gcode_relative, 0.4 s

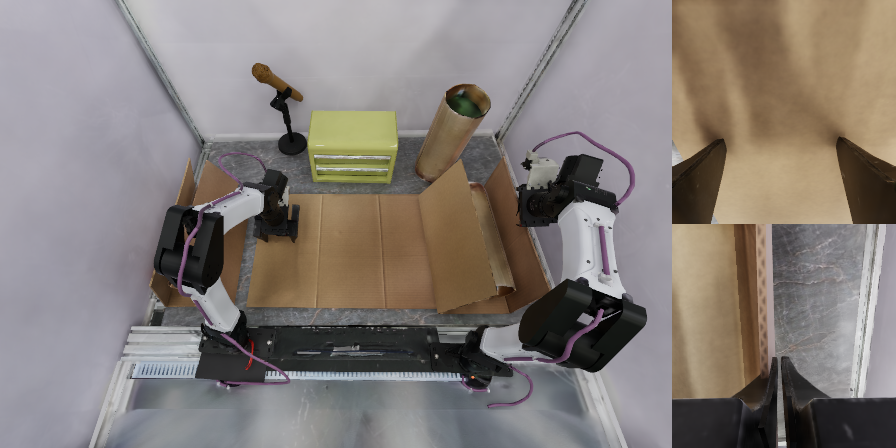R 328 -414 170, 54 -1 -84, 7 -100 6, 4. L 310 241 17, 19 0 -98, 3 -100 1, 80. Camera -98 6 853, 49 7 -87, 8 -100 -3

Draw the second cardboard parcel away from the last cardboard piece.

T1 G91 G1 X0.9 Y-10.2 Z-1.1 A0.2 B-0.1 C-0.4 S0.0
T2 G91 G1 X0.4 Y0.2 Z0.0 A0.0 B0.0 C0.0 S80.0
